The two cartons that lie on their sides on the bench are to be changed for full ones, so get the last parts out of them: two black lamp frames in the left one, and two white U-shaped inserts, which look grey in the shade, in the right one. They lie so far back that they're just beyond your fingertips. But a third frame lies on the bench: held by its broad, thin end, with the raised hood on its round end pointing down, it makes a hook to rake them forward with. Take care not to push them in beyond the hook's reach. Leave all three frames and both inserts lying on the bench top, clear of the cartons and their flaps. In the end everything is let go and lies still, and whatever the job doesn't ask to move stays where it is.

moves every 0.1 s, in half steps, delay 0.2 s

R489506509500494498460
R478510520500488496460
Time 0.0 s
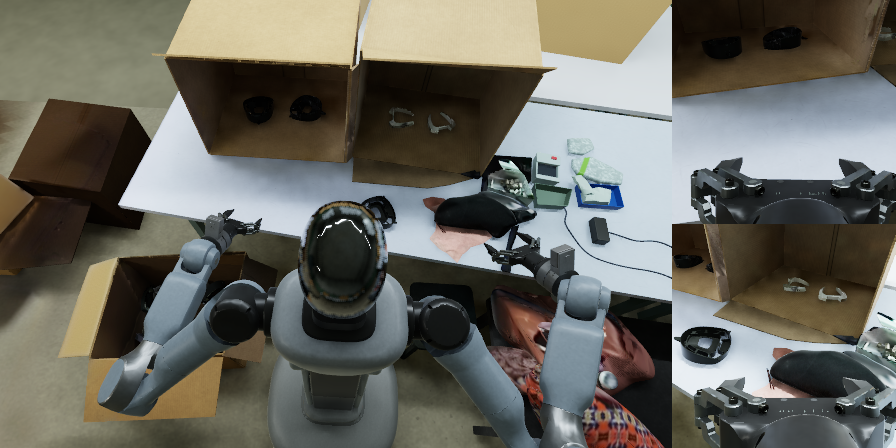C563 R623749365475558577595498532103e611718226 L429787407525558578595501468104e386741261

R454522539497476494467e556454535
R437530555495468492486e576442557
R422544564491460489500
R417546575493456487500
R413544577495454488500
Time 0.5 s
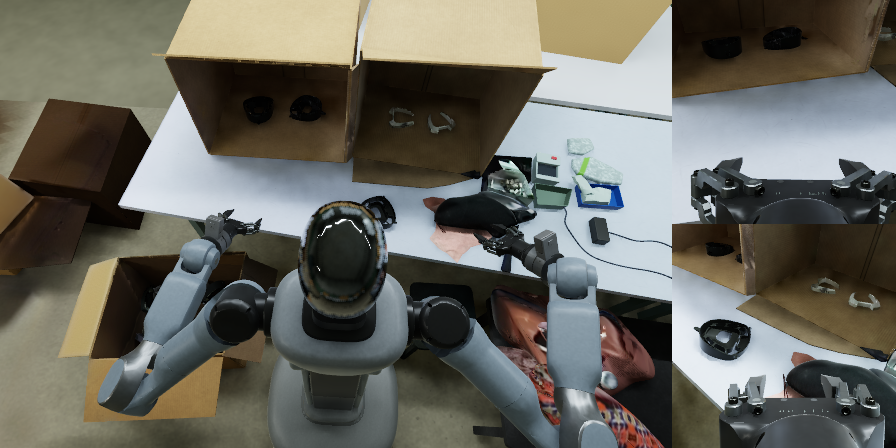C563 R610754376462563568584493554060e623710238 L429787407525558578595501468104e386741261

R415544577495454488500
R417546577493456487500
R419546576493456487500
R419546578495454486500
R421548578495456486500
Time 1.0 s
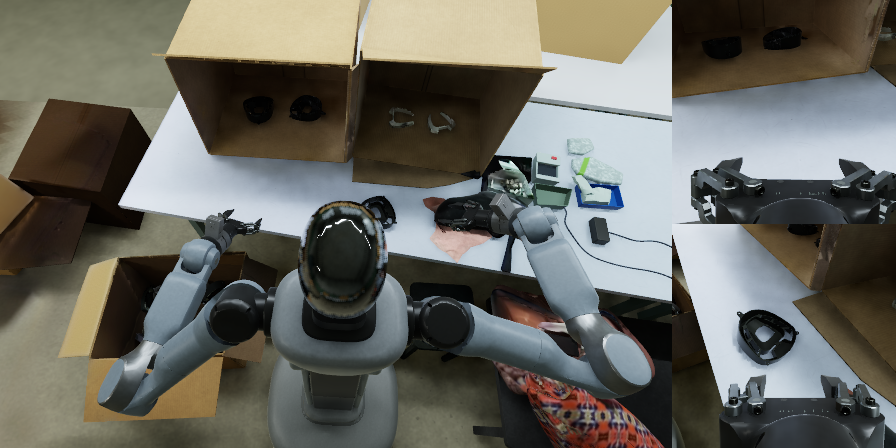C563 R586765397445571544552488584060e641700276 L429787407525558578595501468104e386741261

R421548578493456487500
R423548578493456487500
R424546582495456486500
R424546582494458484500
R428548580494458484500
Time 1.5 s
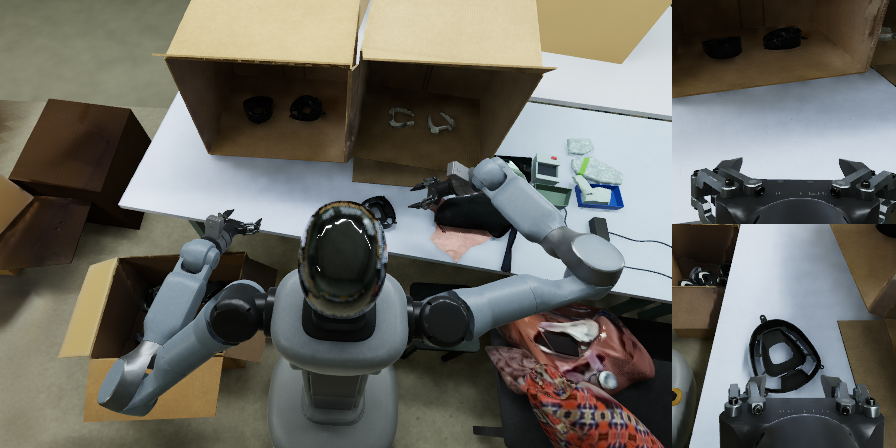C563 R563777417441579514510489599060e636691323 L429787407525558578595501468104e386741261

R429550575495456486500
R446562548497456486500
R458574520497456486500
R478560502495470488500
R488540499497482492500
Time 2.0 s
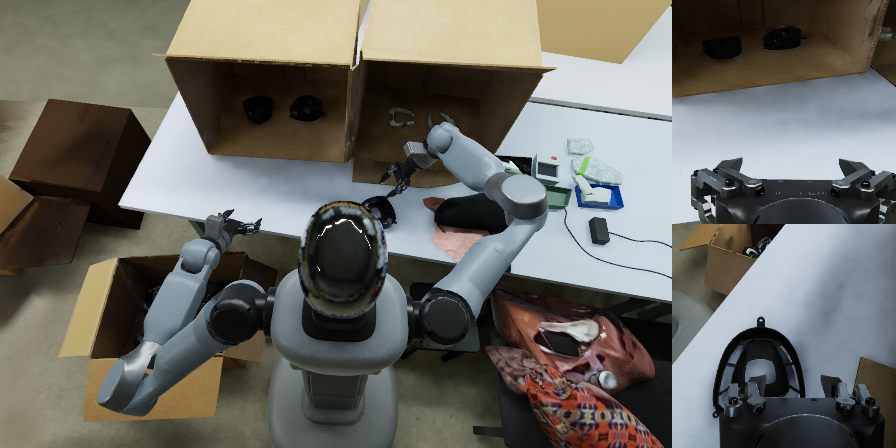C563 R545791429451586487466495594060e614693357 L429787407525558578595501468104e386741261

R502516504500492496500
R500506502
hold
hold
hold
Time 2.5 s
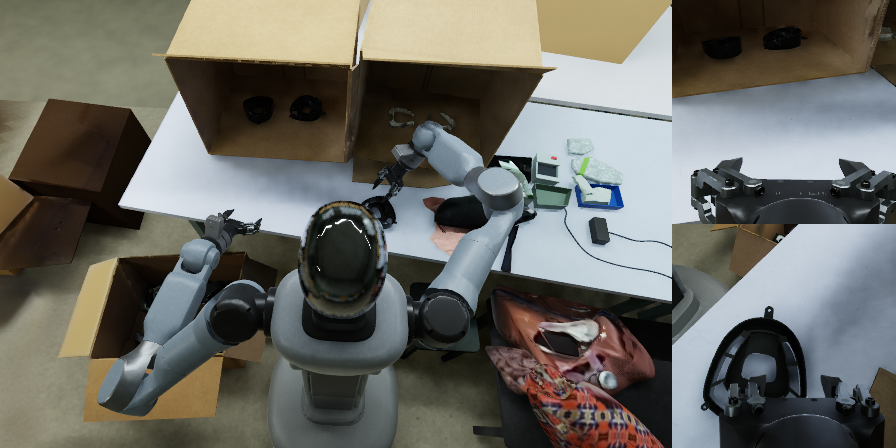C563 R543796429455587482458498591060e605697364 L429787407525558578595501468104e386741261

R498516498
R494530497
R487546491
R481552492
R481546490
R483534492
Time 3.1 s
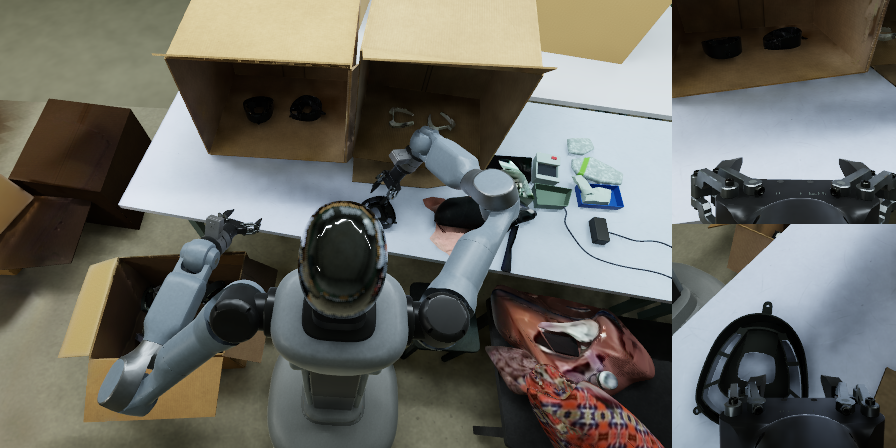C563 R541804428455588482458497591060e604700365 L429787407525558578595501468104e386741261

R492516497
R498506500
hold
Re498490502
Re500490500
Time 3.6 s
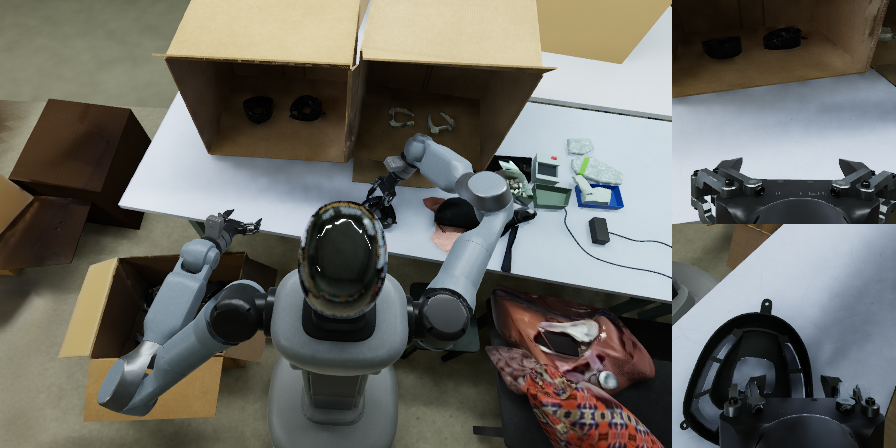C563 R539808427455587481458498591060e602702366 L429787407525558578595501468104e386741261

hold
hold
R500500500500502500460
R500500500500502500460
R500500498500500500460
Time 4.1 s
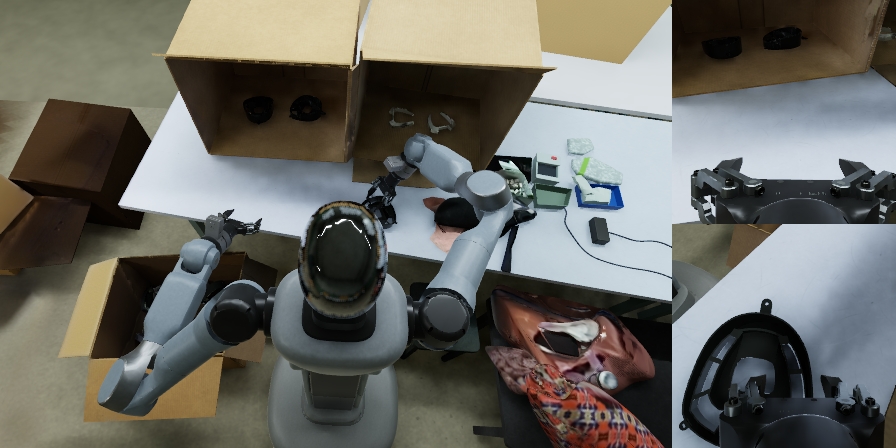C563 R539809427455588482458498591048e602702366 L429787407525558578595501468104e386741261

R500500498500500500460
R500500498500500500460
R500500500500500500460
hold
hold
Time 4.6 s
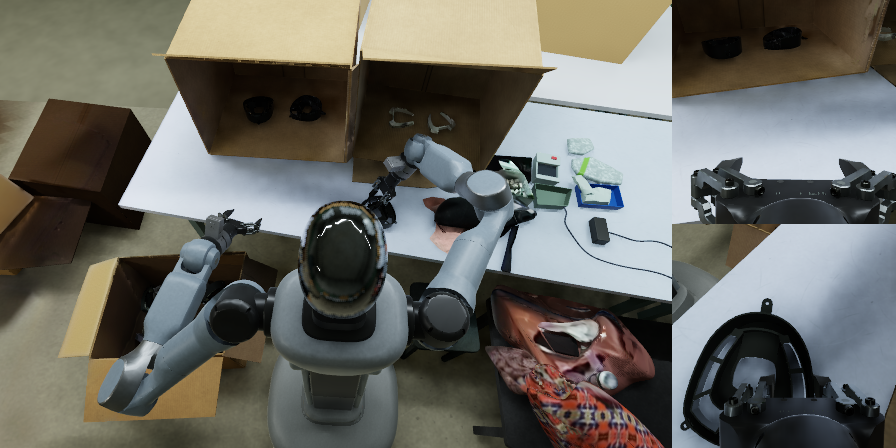C563 R539809427455588482458498591040e602701366 L429787407525558578595501468104e385741261

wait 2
R498486502498506502490 L500500500500500500460
R494472505494510503490 L500500500500500500460
R487440509486522505490 L500500500500500500460e473464511
R476418517481534506490 L500500500500500500476e465452514
R468428525475546509490 L500504498498500502488
R458448526471552511490 L500500500500500500495
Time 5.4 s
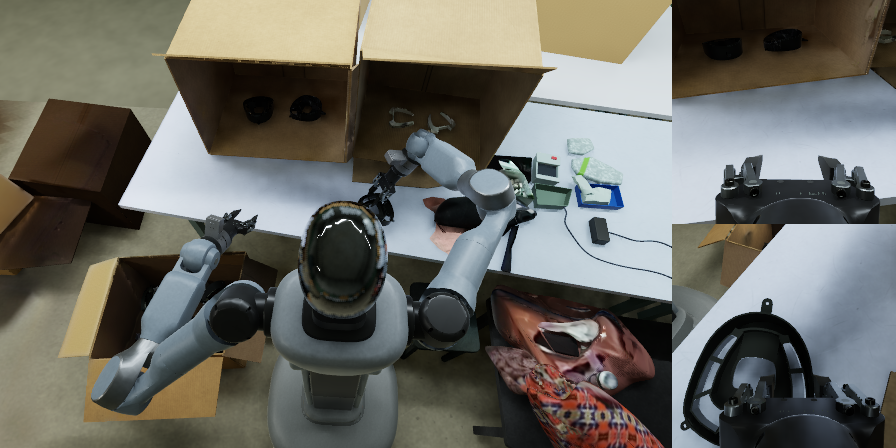C563 R536798428450584481474506596040e603700366 L429787407525558578595501468055e383737262

R458474522467556511490 Le473458513
R454488521467556511490 Le466448518
R455496515467556511490 L514496501500496496500
R453494513467556511490 L530488501499492490500
R448494505467554511490e515506490 L571468503500484476500e494508521
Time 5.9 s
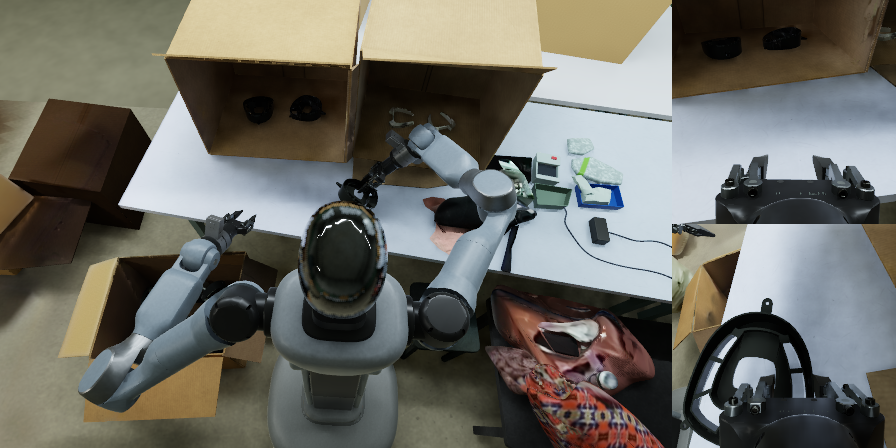C563 R524790435433573489524535591040e604701364 L429786407525558578595500470050e380734264

R444492502467554511490e515502488 L599454506501476466500e499526532
R445494497465552510490 L623446504502476462500
R441490496467552513490 L629442505502472460500
R435488494467554513490 L631442503500470458500e561610564
R433488491465554514490e509494493 L631440501500470456500e588618572
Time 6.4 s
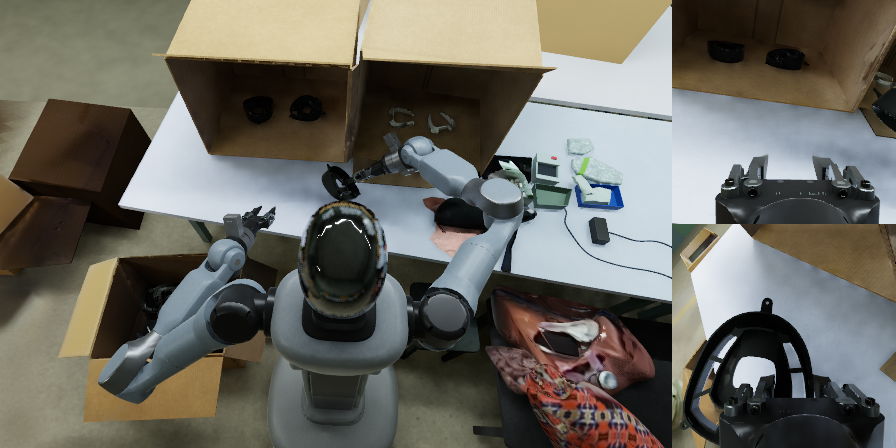C563 R511788438424565507558563552040e609704361 L453776409522551584596473491050e389749272

R430484487469546513490e498474504 L619452504500472458500
R441490490473542507490 L609464507498472460500
R455490490481528506490 L572506537495478470500
R465492487488516505490 L543542566494486479500
R483496496496508502490e494488505 L509566571491490491500
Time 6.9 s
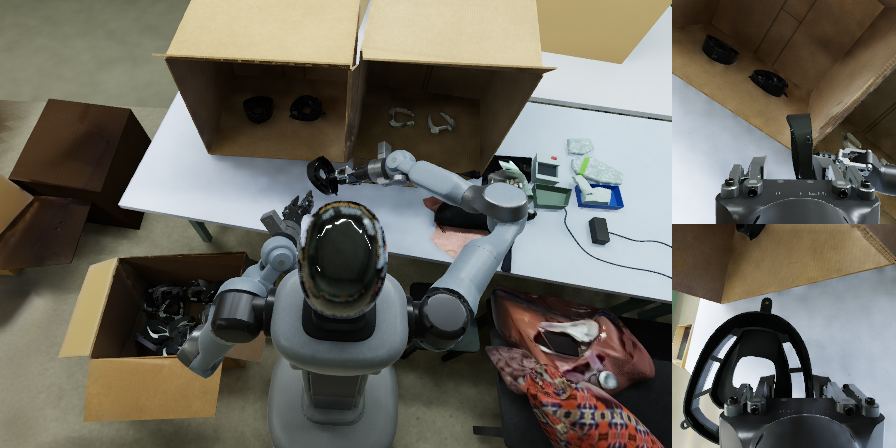C563 R497785438425562524564576505040e611705360 L483761415518540590580441510050e415776288

R489496493e495486507 L500568564492494497500
R498498498 L493560547492496501500
R496498496 L489554531492496501500
R496498496 L487542511492496499500
R496498498 L485534495492496499500
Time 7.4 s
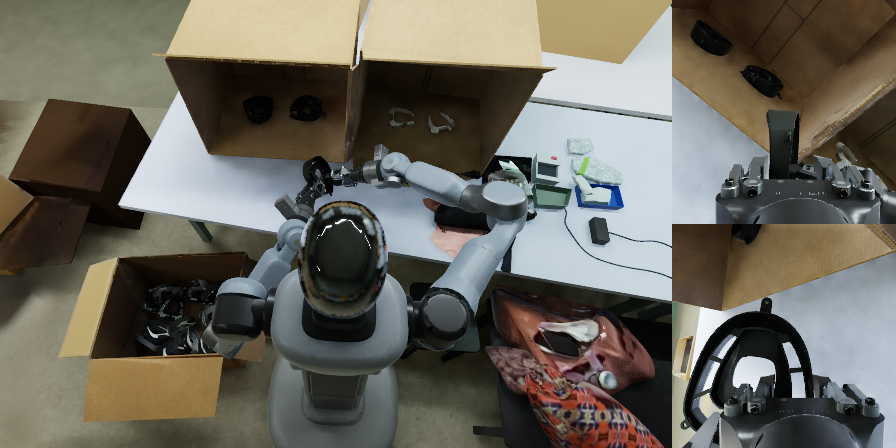C563 R495785438425562526564577501040e610704360 L487769432517539590577438513050e425781299

L485528489492496501500
L483528490492496501500
L485528489494496499500
L483528490494496499500
L487520493
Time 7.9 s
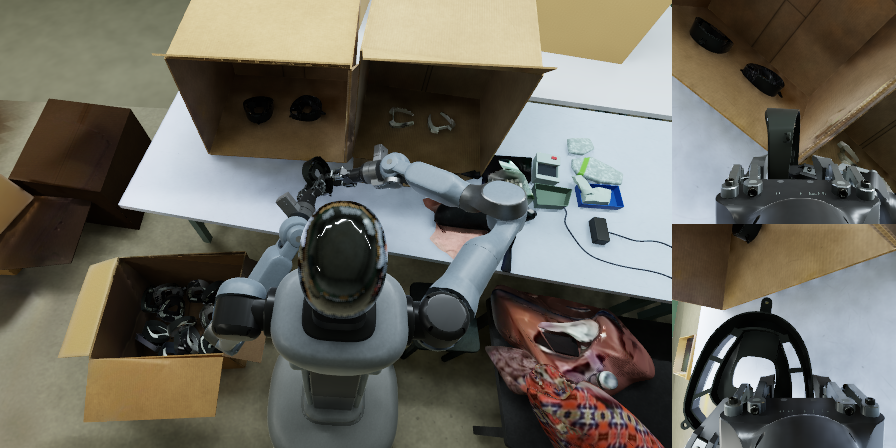C563 R495785438425561525564577502040e610704360 L487771432516541590577437514050e426782301

L492512497
L494508499
L496506498
hold
hold
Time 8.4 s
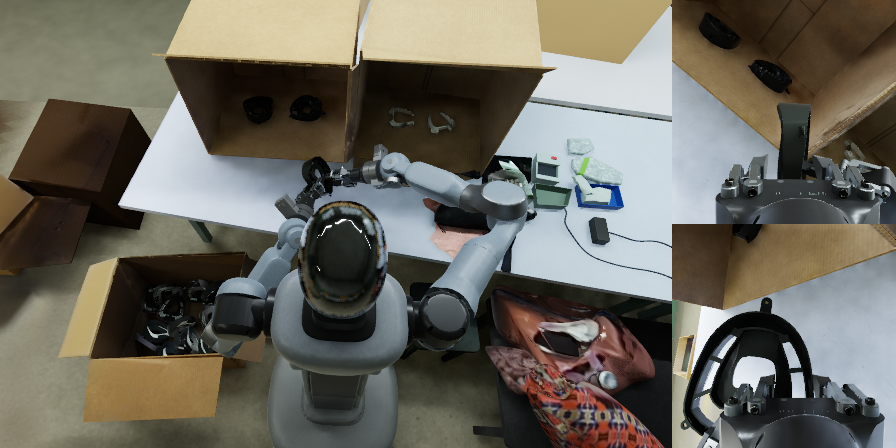C563 R495785438425561525564577502040e610704360 L486773432516542589577438516050e424781299

hold
hold
L502500500500500500460
L506500499500500500460
L506500499500500500462
L502502500500500500479
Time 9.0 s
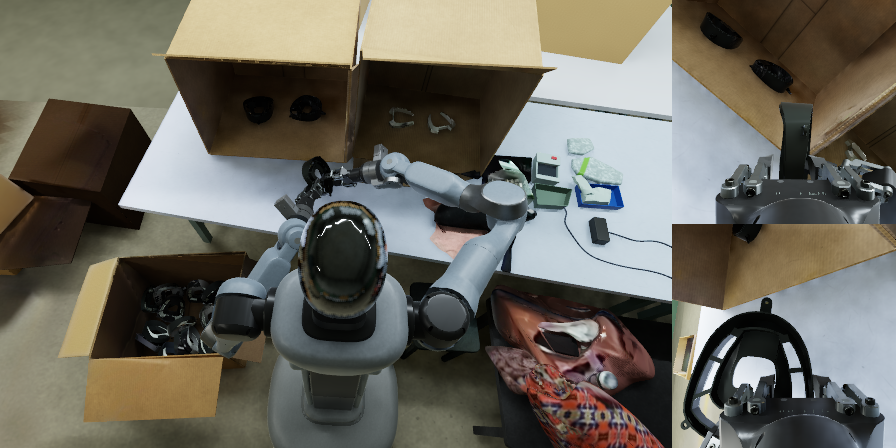C563 R495785437425561525564577502040e610704360 L486773431516542589577438516022e424781299

L502502500500500500479
L502502500500500500479
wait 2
R500500500500500500515
R500500500500500500515
R500500500500500500513
L500496500
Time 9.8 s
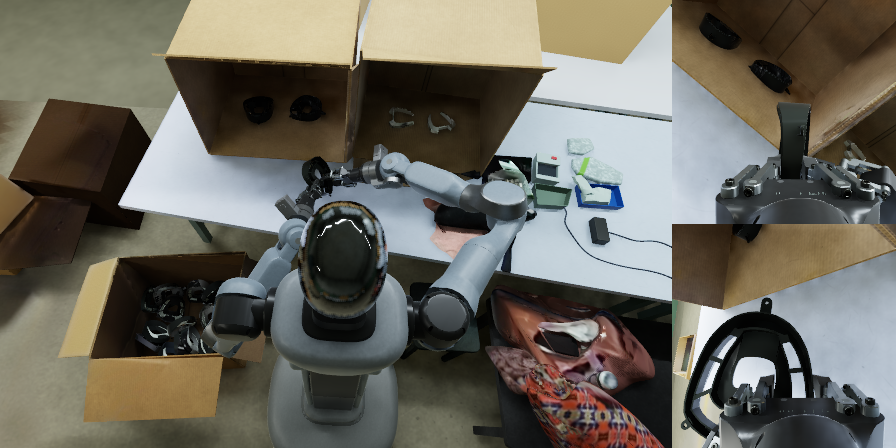C563 R494784438425561525564577502050e610704360 L486774431515543589577438516022e425781299

L500496500
L500496500
hold
R512492495
R523484492
R548460481
R567444469
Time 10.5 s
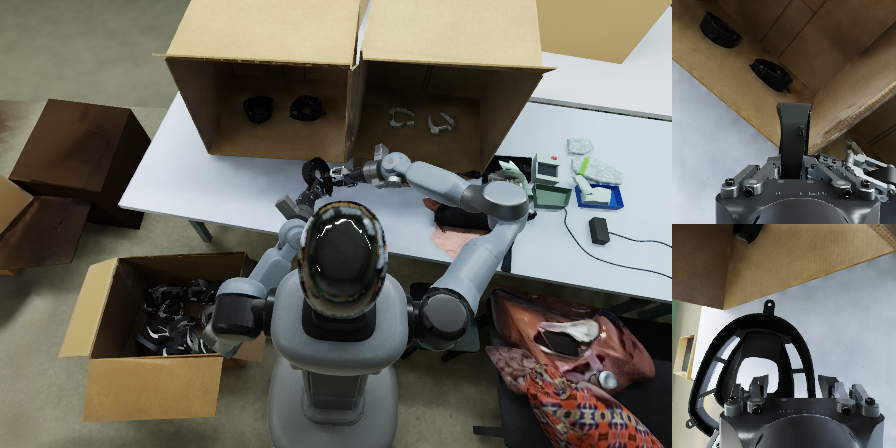C563 R497783437425561526564577502054e614702357 L486774431515542589577438516022e425781299

R583448447502508502500 L491500515500498496490
R585460423504514502500 L483502530499494494490
R580476397504516502500 L462506560499488486490
R574478392506518503500 L452510583498486478490e508500541
R573482390504518504500 L434514603498482476490e509498553
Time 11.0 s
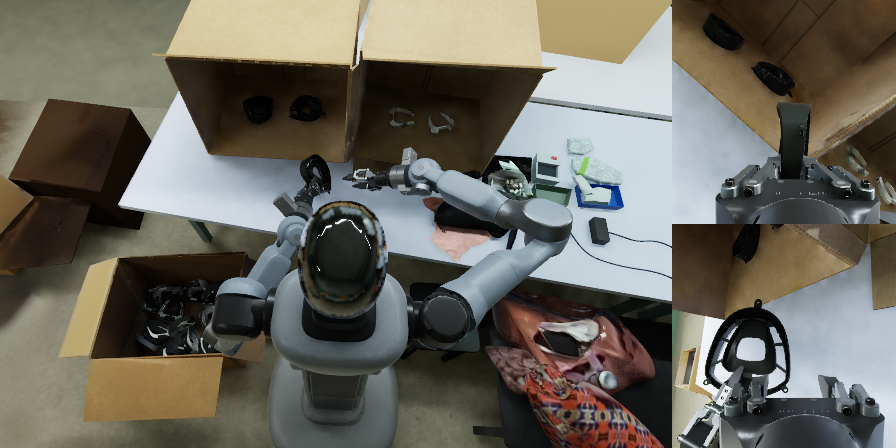C563 R520772424428560535563577497054e631697335 L483774437515542590572433519022e426781303

R572482392504518504500 L429516612497480474490
R574480394506520503500 L425516616497478472490
R574482394506520503500 L427518616497480472490
R572482396504520504500 L425518616497480472490e510484577
R574480398504520504500 L425518614495478472490e506476582
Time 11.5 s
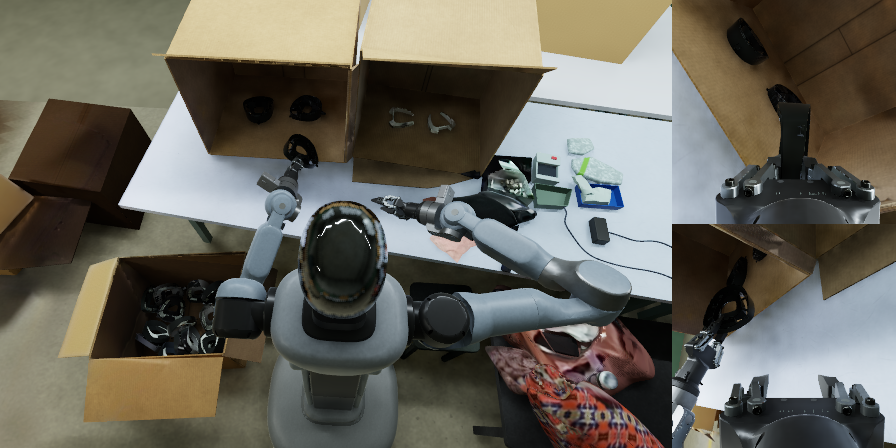C563 R542767399436556553560579490054e642696293 L466776465511539591548418530022e431780318

R573480402507520505500 L421518614495480474490
R569484407507520505500 L423516616497480472490
R552494433514528517500 L425520616495480472490
R534500458521536528500 L427520614495480470490e507448594
R521512468524540536500e458510438 L423520614495478470490e502436596
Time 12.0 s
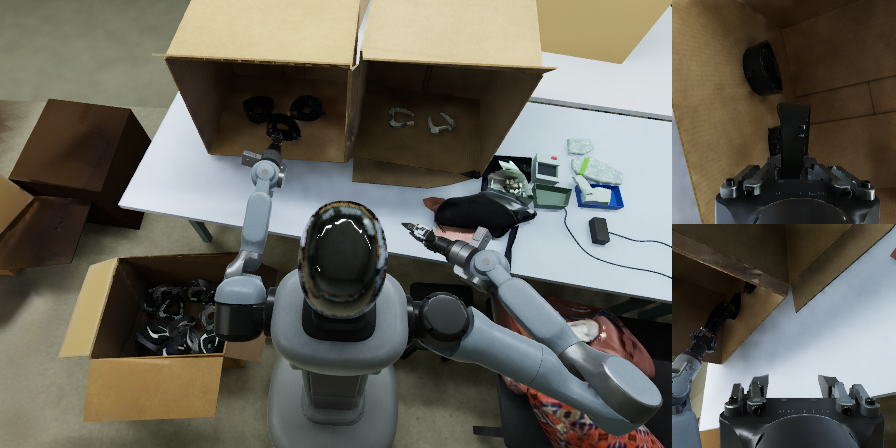C563 R562762378446546571552584486054e634696250 L448778495505539592519409537022e436772339

R514514479528542539500e481534472 L419522613495480474490
R513514487526540538500 L426522604495482474490
R513518487524536534500 L437526593493484475490
R505512491517524524500 L458524564494488482490
R504514496510514515500 L472520541495492488490
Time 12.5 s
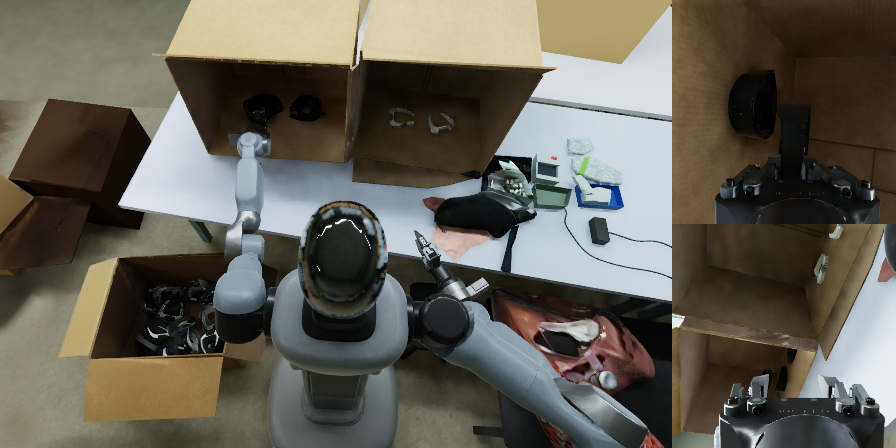C563 R567763373468509594517598497054e627701239 L430779523499539592489409539022e438756361

R504502500505506506500 L490520517495496494490
R502504500 L496512504
L502506500
hold
hold
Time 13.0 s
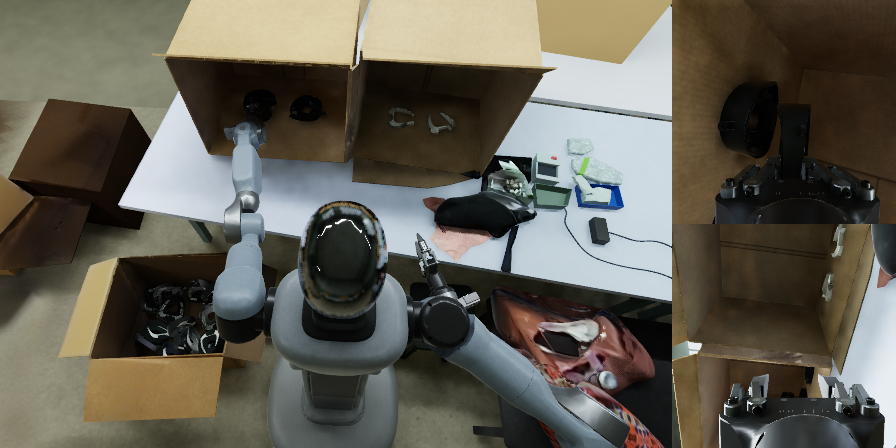C563 R567765372473504596511599499054e626709238 L426782528498541591483410541022e439745370

hold
L498508502498500498490
L496516502496500498490
L494530503492502497490
L490540503487502495490
L486534503487498495490
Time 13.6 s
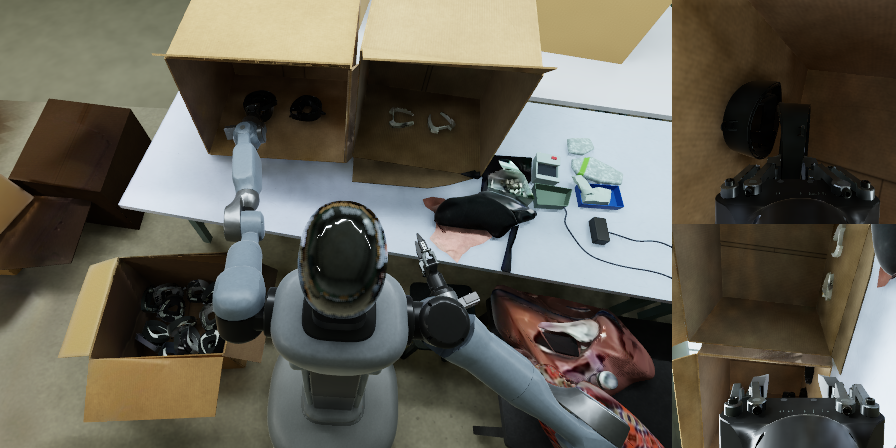C563 R567765372473504596511599499054e626709238 L427785529499544590483412543022e439743372

L488528501492498497490
L492520481
L490514461
L483508435
L479508416
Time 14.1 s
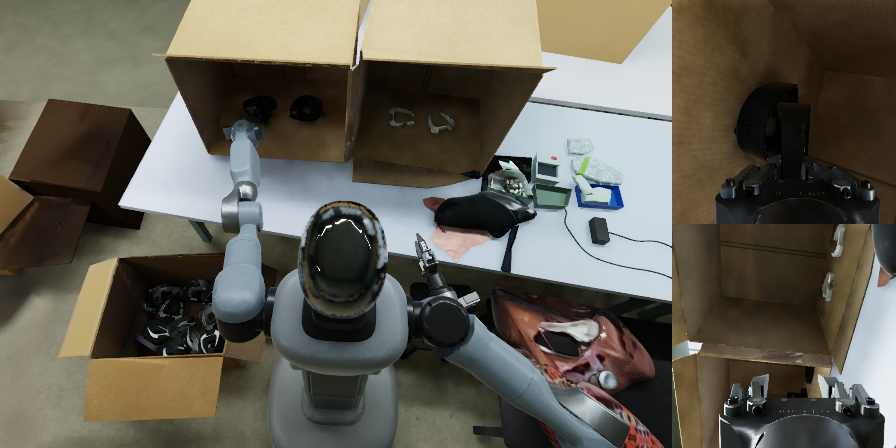C563 R567765372473504596511599499054e626709238 L425789527500549587480414548022e438742371

L479508408
L480508405e463576413
L483506407e461564413
L483506407
L487502415
